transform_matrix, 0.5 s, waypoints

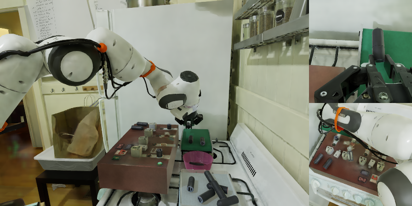R 787 241 107, 34 53 -78, 86 -52 2, 20. Camera 278 -530 420, 38 90 -20, 92 -39 -4
matrix: 0.392 0.856 0.338 0.787 0.676 -0.517 0.525 0.241 0.624 0.022 -0.781 0.107; gripper: 0.020

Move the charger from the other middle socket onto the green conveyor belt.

matrix: 0.418 0.832 0.365 0.801 0.623 -0.555 0.551 0.241 0.661 -0.003 -0.750 0.083; gripper: 0.000
